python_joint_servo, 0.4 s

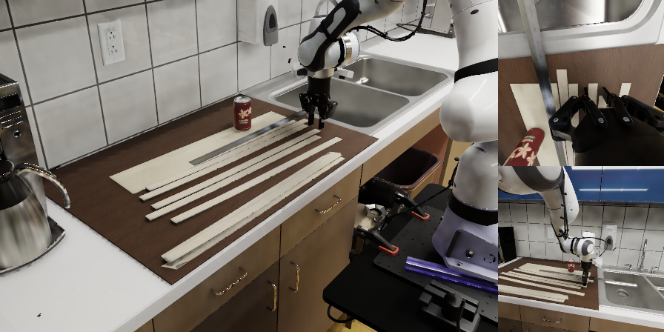R joints -32 35 6 -106 -5 140 -109, 578 -277 223, 0 0 -100, -100 9 0, 38. Camera -171 959 881, 56 -67 -50, -77 -64 0
arm.servo_j([-0.550, 0.604, 0.110, -1.854, -0.095, 2.450, -1.905])
arm.gripper.move(0.038)

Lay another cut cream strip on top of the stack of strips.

arm.servo_j([-0.546, 0.636, 0.107, -1.848, -0.099, 2.476, -1.899])
arm.gripper.move(0.039)
